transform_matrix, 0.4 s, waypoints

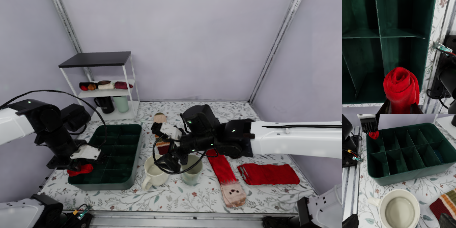R 177 48 191, 16 81 -56, 98 -19 -1, 94. L 144 348 136, -4 3 -100, -100 -2 4, 20. Camera -90 7 580, 77 2 -64, 2 -100 -1
right matrix: 0.115 0.981 0.156 0.177 0.553 -0.193 0.810 0.048 0.825 -0.007 -0.565 0.191; gripper: 0.094
left matrix: 0.017 -0.999 -0.045 0.144 -1.000 -0.019 0.025 0.348 -0.026 0.045 -0.999 0.136; gripper: 0.020

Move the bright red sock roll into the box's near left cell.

right matrix: 0.120 0.980 0.160 0.176 0.558 -0.200 0.806 0.048 0.821 -0.007 -0.570 0.191; gripper: 0.095
left matrix: 0.023 -0.999 -0.038 0.144 -1.000 -0.024 0.019 0.345 -0.020 0.038 -0.999 0.127; gripper: 0.017
